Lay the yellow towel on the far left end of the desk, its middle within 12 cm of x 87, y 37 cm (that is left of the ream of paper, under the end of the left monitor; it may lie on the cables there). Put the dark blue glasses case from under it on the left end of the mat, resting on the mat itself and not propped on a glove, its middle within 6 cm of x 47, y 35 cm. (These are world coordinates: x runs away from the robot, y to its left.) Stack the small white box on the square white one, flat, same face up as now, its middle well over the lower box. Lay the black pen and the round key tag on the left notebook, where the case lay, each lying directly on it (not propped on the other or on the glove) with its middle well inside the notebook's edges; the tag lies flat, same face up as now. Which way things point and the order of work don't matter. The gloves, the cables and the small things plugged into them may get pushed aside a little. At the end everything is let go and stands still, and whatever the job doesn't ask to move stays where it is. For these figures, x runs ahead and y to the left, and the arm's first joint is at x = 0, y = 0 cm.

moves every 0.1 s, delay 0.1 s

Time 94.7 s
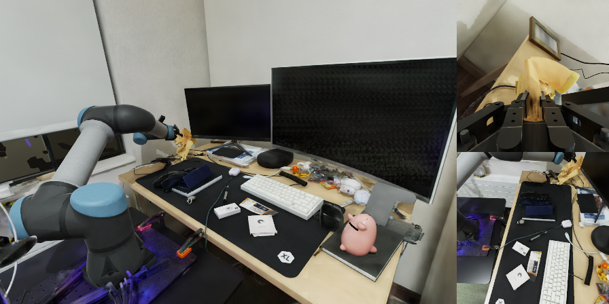C520 R419598606574555540566428478012

R500503501
R500502500
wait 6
R500501501
R501501501
R502501502
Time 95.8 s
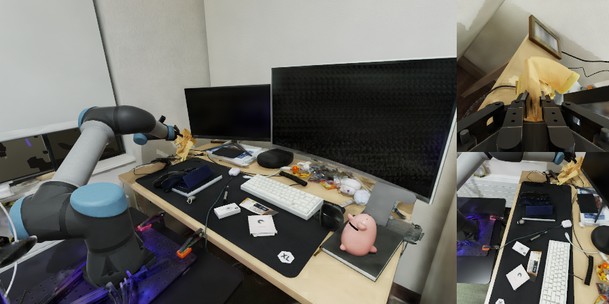C520 R419599607574555539566428476012

R502501502
R502501502499500500490
R503501502
R503501502
R503501502
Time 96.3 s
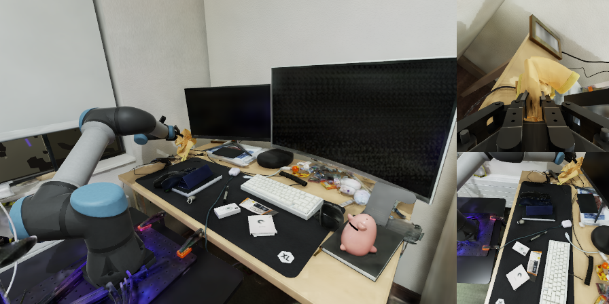C520 R420600607574555539566428477012

R503501502
R504501502
R504501502499500500490
R503501502
R503501502
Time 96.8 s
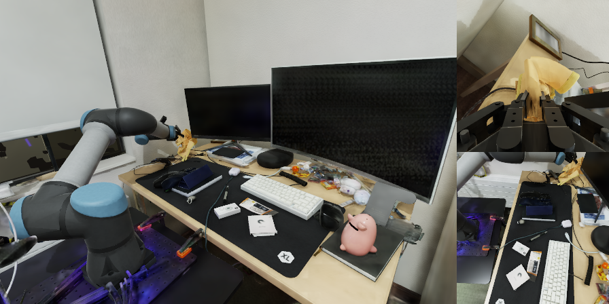C520 R421600608574555539566428477012

R503501502
R503501502499500499490
R503500502
R503501502
R503501502
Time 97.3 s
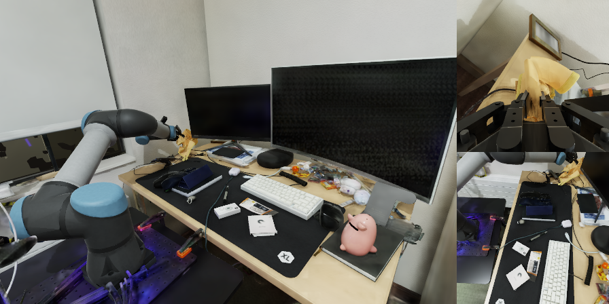C520 R421600609575555538565427478012

R503501502
R503500502
R503501502
R503501502
R504501502
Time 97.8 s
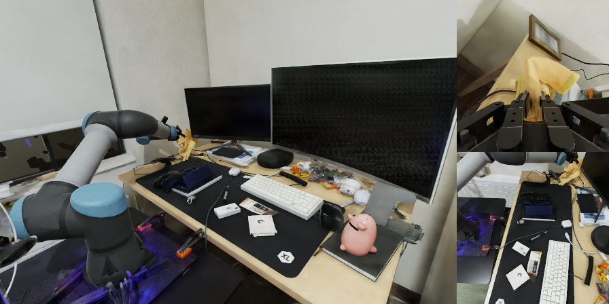C520 R422600610575555538565427478012

R504501502499501500490
R504501502
R503501502
R503501502
R503501502
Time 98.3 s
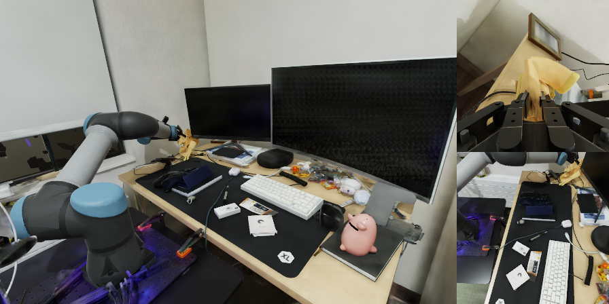C520 R423601610575555537565427478012

R504502502
R504502502
R504501502
R503501502500501500490
R503501502
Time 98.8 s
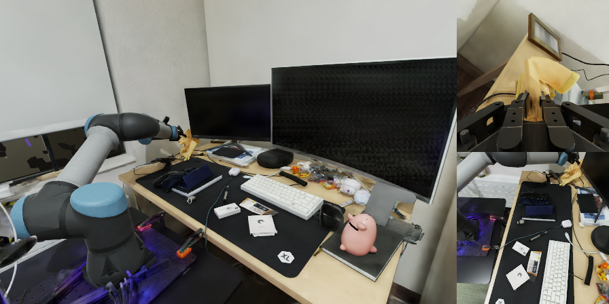C520 R424601611575555537564427478012

R503501502
R503501502
R503501502499501501490
R503501502
R503501502
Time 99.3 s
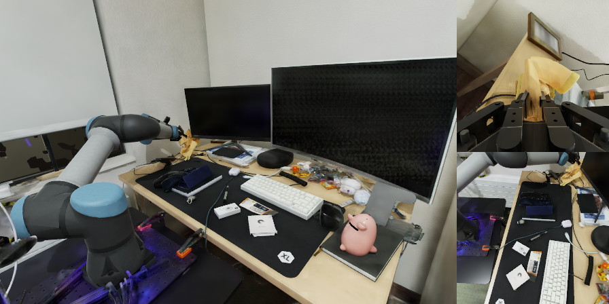C520 R425602612575555536564427477012

R504501502
R504501502
R504501501
R502501501
R503501501
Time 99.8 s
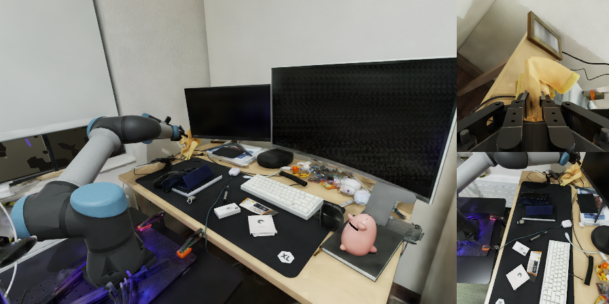C520 R426602613575556535565427477012

R503502501
R503502501500501500490
R503502501
R503502502
R503502501
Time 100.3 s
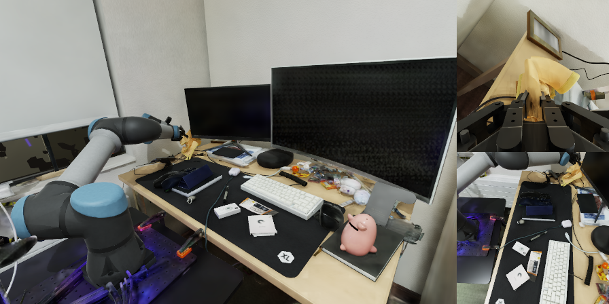C520 R426603613575556535564427477012

R503502501
R504502501
R504501501
R504501502
R504501501
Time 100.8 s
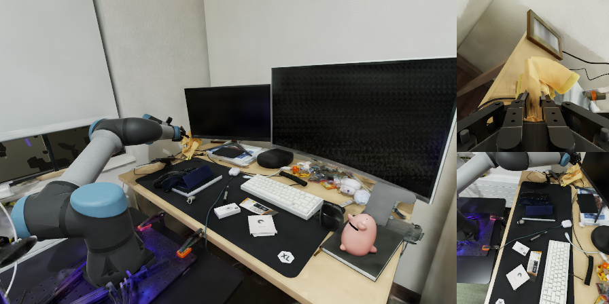C520 R427603614576556535564427477012

R504502501500501500490
R503502501
R503502501
R503502501
R503501501
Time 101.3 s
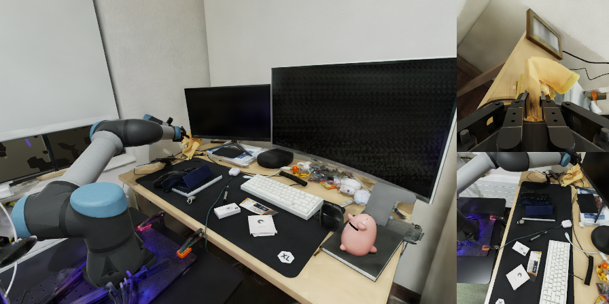C520 R428604614576556534564427476012

R503502501
R503503500
R503504500500501501490
R502504500
R502503500
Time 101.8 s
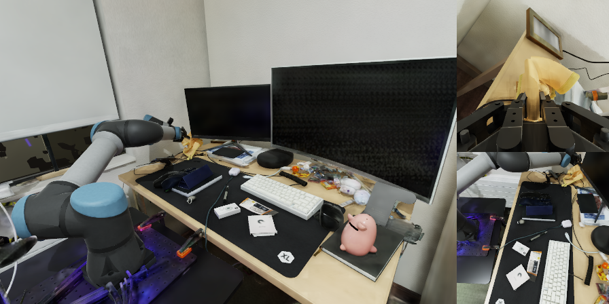C520 R429605614576556534564427476012

R502504500
R502504500
R502504500500501501490
R503503500
R503504500
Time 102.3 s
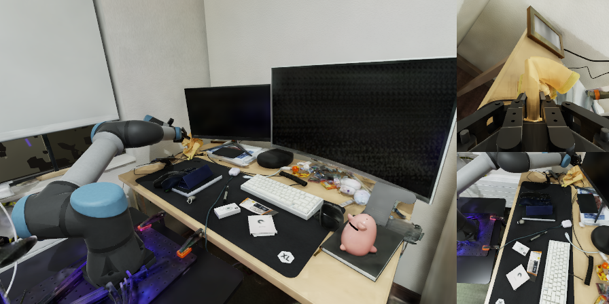C520 R429606614576556533565428475012

R502504500
R502504500
R502504500
R502504500
R501504500
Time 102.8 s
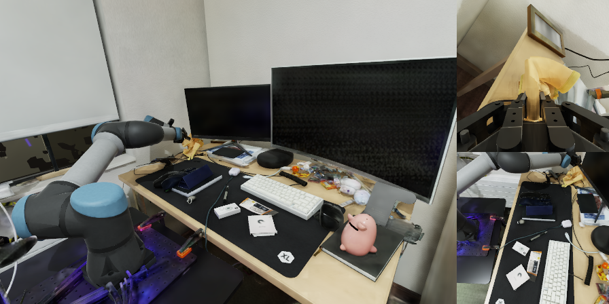C520 R429607614576557533565428475012

R501504500
R501505500
R500500500
R500500500
hold
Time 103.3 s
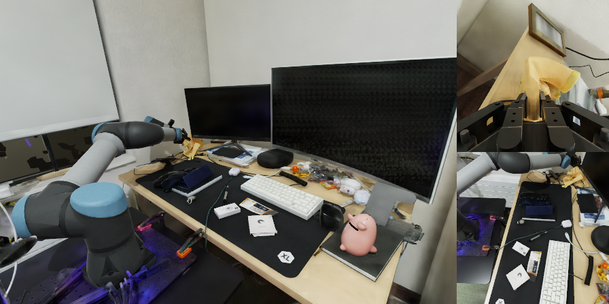C520 R429608614576557533565428475012

hold
hold
hold
R500499500501500500534
R499498500501501500534
R495496498502501502534
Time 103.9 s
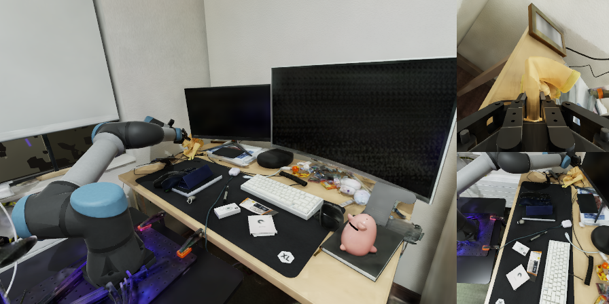C520 R429608614576557533565428475017

R492492496502501503523
R481484490504500508511
R473475487505500512500
R468465479506501517500
R470459475506503518500
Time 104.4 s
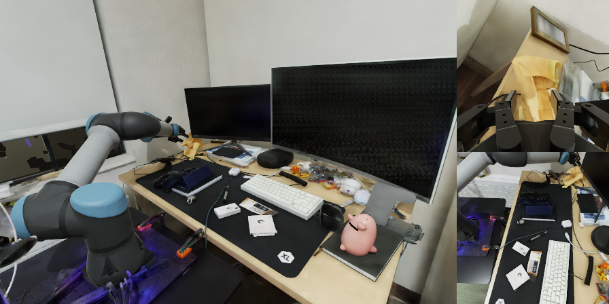C520 R423603611569563535572437471046

R475453467504506520500
R479451463502508520500
R484450459500508521500
R487450457499507520500
R493467472499504513500
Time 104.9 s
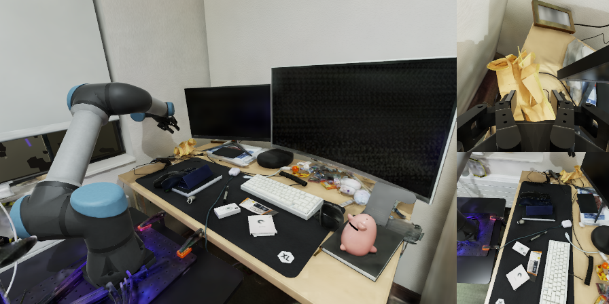C520 R413585598552578533583461461046

R498484487499502505500
hold
hold
hold
hold
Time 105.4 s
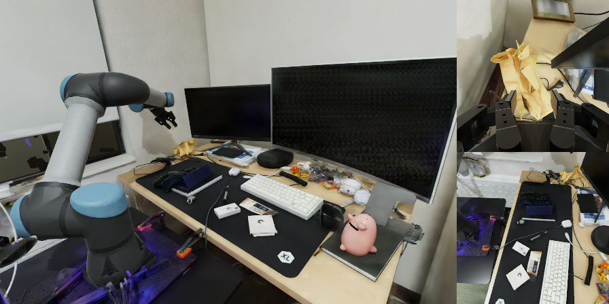C520 R411576591545584530586470458046

R500501500500500500460
R500501501500500500460
R499502502500500500460
R499503502500500500471
R499503501500500500486
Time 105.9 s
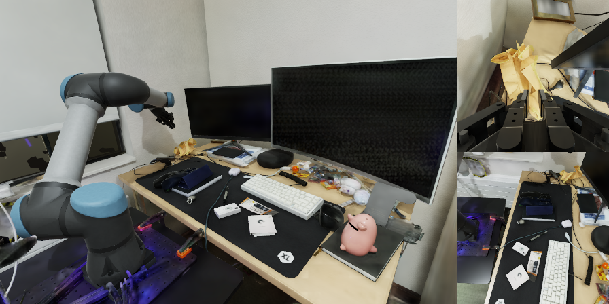C520 R411577591545584530586470458009

hold
hold
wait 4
R497512506501500502499
R489541522503501505499
R479577538505501510499
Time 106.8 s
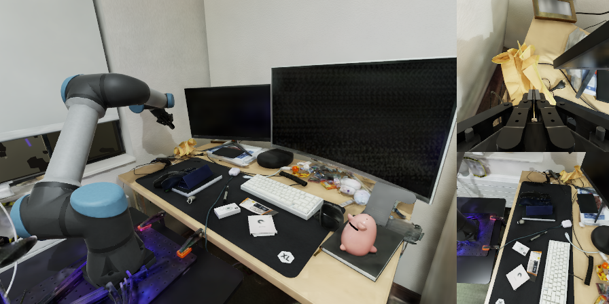C520 R410578592544584531586470458001

R473600546506501513499
R473599540506501513499
R480572527504501509499
R490534512502500505499
R497508503
